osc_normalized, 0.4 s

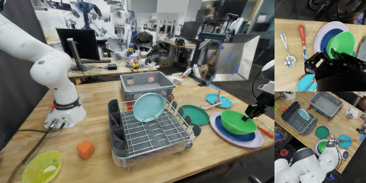R 423 -165 64, -1 37 -93, 4 93 37, 29. Camera 170 565 528, 81 -24 -54, -27 -96 2

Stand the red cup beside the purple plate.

[-0.070, -0.009, 0.434, 0.000, -0.004, 0.005, 0.00]
